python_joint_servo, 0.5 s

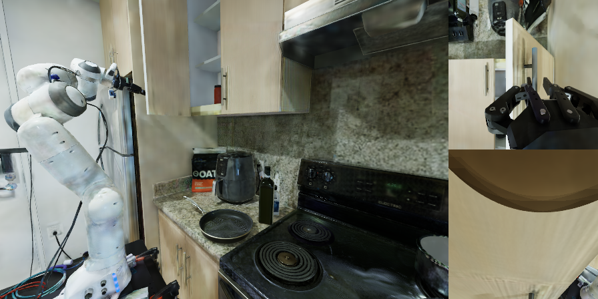R joints 1 -29 57 -87 -40 104 65, 290 445 713, 94 -9 -33, 10 100 1, 30. Camera -36 -738 541, 61 78 -15, 79 -62 -1
arm.servo_j([0.015, -0.501, 0.995, -1.524, -0.703, 1.818, 1.131])
arm.gripper.move(0.030)

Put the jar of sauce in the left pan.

arm.servo_j([0.324, -0.697, 0.727, -1.754, -0.629, 1.867, 1.061])
